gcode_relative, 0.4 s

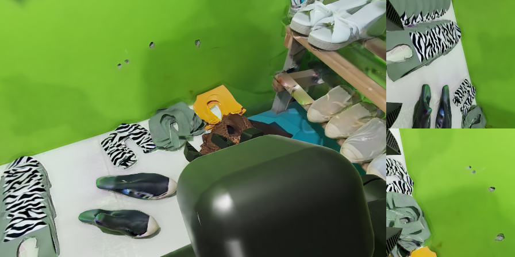R 423 -92 180, 95 28 -15, 21 -91 -36, 94. L 264 428 225, 74 -34 -58, -41 -91 2, 94. Camera -21 105 805, 59 -25 -77, -39 -92 0

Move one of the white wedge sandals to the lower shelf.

T1 G91 G1 X2.6 Y-37.6 Z33.2 A9.7 B1.0 C-13.0 S81.4
